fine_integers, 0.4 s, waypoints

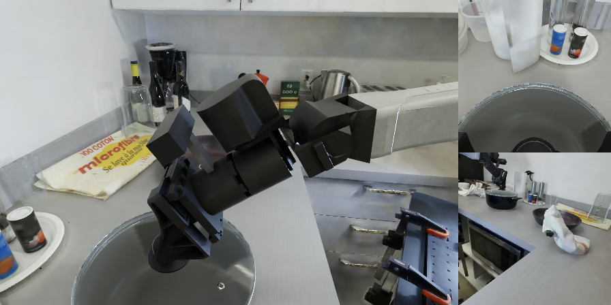R 482 394 156, 65 53 -54, 63 -78 0, 42. Camera 275 534 419, 54 -71 -45, -79 -61 2
48193,39361,15611,-23633,-8388,-12929,4181

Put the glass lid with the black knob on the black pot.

47969,39302,14538,-23799,-8399,-12641,0
